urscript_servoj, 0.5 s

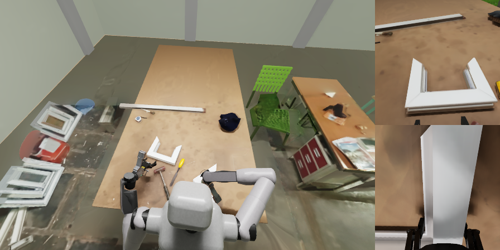R joints 88 37 -116 -120 -37 -37 59, 273 -82 25, 6 5 -100, -61 79 0, 59. L joints 20 17 -27 -126 0 52 -45, 409 325 120, 78 -22 -58, -28 -96 -1, 70. Camera -84 29 1221, 62 3 -79, 8 -100 2
servoj([1.5429, 0.6522, -2.0230, -2.0895, -0.6501, -0.6461, 1.0245]) # right
rq_move(41) # right
servoj([0.3466, 0.2962, -0.4776, -2.2065, 0.0056, 0.9066, -0.7770]) # left
rq_move(0) # left

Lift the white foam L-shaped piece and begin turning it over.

servoj([1.6920, 0.6782, -1.9854, -2.1540, -0.4790, -0.6810, 1.0778]) # right
rq_move(188) # right
